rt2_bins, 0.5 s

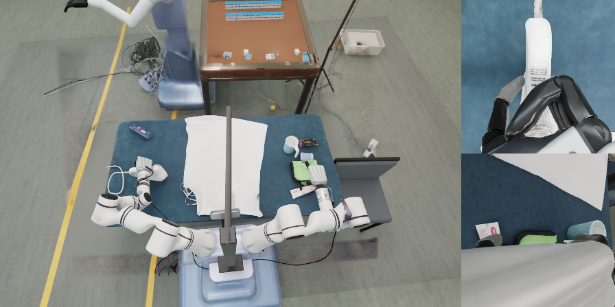R 325 -420 165, 42 48 -77, 89 -4 45, 104, tips -22 66 142, -29 157 145, -28 70 86, -43 79 73, -62 80 69. L 425 452 115, 4 11 -99, 100 -6 3, 36, tips 19 91 121, 43 121 144, 33 78 77, 44 84 63, 57 82 49. Camera -166 0 1375, 47 -3 -88, -7 -100 -1

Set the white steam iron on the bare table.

0 128 128 128 128 128 128 0 128 128 128 128 128 128 128 128 128 128 128 128 128 128 128 121 184 118 129 128 126 255 128 128 128 128 128 128 128 128 128 128 128 128 128 128 128
